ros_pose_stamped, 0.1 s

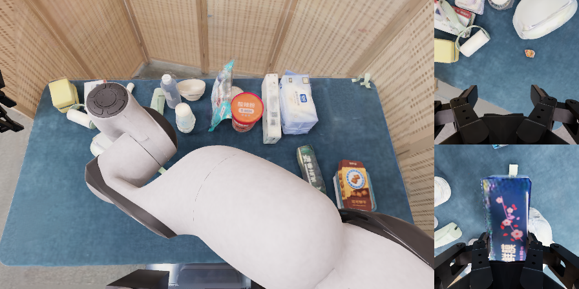R 481 241 174, 10 18 -98, -88 48 0, 41. L 501 525 293, 0 0 -100, -84 -54 0, 72. Camera 253 -11 839, 34 1 -94, 6 -100 1
right_pose: {position: {x: 0.4812, y: 0.2412, z: 0.1744}, orientation: {x: -0.509, y: 0.854, z: 0.052, w: 0.090}}
right_gripper: {position: 0.0413}
left_pose: {position: {x: 0.5010, y: 0.5253, z: 0.2932}, orientation: {x: 0.878, y: -0.478, z: 0.001, w: 0.002}}
left_gripper: {position: 0.0722}

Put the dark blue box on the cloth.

right_pose: {position: {x: 0.4635, y: 0.1974, z: 0.1880}, orientation: {x: -0.507, y: 0.856, z: 0.050, w: 0.091}}
right_gripper: {position: 0.0012}
left_pose: {position: {x: 0.5101, y: 0.5130, z: 0.2855}, orientation: {x: 0.885, y: -0.465, z: -0.011, w: 0.035}}
left_gripper: {position: 0.0423}
